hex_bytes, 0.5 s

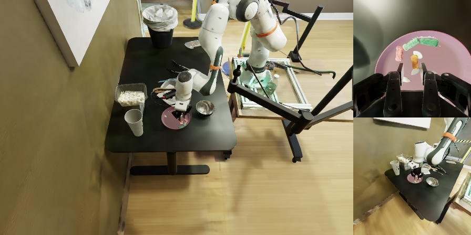R 32 1001 750, -3 100 1, -84 -2 -54, 32. Camera 1037, 0 80 60, 100 0 0

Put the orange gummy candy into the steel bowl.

8068018078008008009FC
